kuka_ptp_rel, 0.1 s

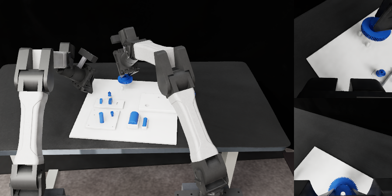R joints 23 139 123 -26 1 1, 573 -5 79, 69 28 -67, 37 -93 0, 30. L joints -4 135 105 -25 32 37, 547 144 19, 45 -56 -69, -78 -62 0, 0. Camera -542 -43 776, 81 -4 -59, -5 -100 0

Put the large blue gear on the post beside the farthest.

R: PTP_REL {A1 0.04, A2 0.33, A3 -0.09, A4 0.13, A5 0.17, A6 -0.09}
R: GRIP(15.9)
